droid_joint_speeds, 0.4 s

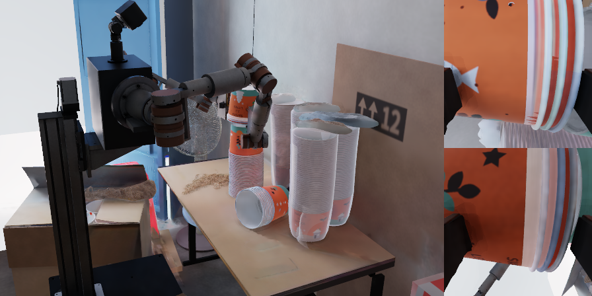R joints 3 96 -58 -76 -61 57 -89, 517 76 405, 23 97 2, -3 2 -100, 71. L joints -118 -37 145 -82 11 -55 28, 529 254 407, 8 -100 2, -4 -2 -100, 72. Camera -334 -1717 992, 35 87 -34, 93 -37 0

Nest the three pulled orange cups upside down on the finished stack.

[-0.03, 0.03, 0.01, 0.21, -0.09, -0.15, 0.15, 0.00, -0.11, -0.03, 0.01, 0.23, 0.07, -0.15, -0.08, 0.00]
